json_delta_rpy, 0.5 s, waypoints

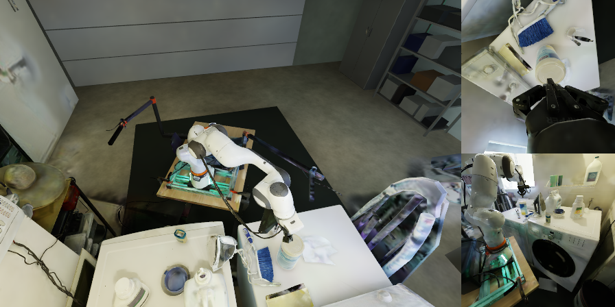R 451 619 200, 7 31 -95, -99 16 -2, 3. Camera 948 446 1206, -69 -16 -71, -22 97 0

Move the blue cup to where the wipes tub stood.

{"arm": {"position": {"x": -61.0, "y": -182.9, "z": 18.2}, "rotation": {"roll": -5.8, "pitch": 1.6, "yaw": 2.6}, "grip": 0.14}}
